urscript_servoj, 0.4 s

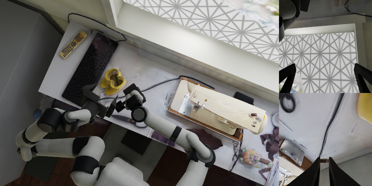R joints -63 6 -84 -104 -39 27 -84, 346 147 186, 20 -7 -98, 40 92 2, 13. L joints 44 71 122 -142 15 -68 -78, 275 245 449, 78 -1 -62, 1 100 0, 89. Camera 266 96 1349, 8 4 -100, 52 -85 1
servoj([-1.1052, 0.1020, -1.4630, -1.8128, -0.6826, 0.4780, -1.4639]) # right
rq_move(219) # right
servoj([0.7671, 1.2434, 2.1286, -2.4844, 0.2627, -1.1908, -1.3602]) # left
rq_move(2) # left

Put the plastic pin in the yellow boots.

servoj([-1.0803, -0.1027, -1.4068, -1.5742, -0.5719, 0.4131, -1.4553]) # right
rq_move(255) # right
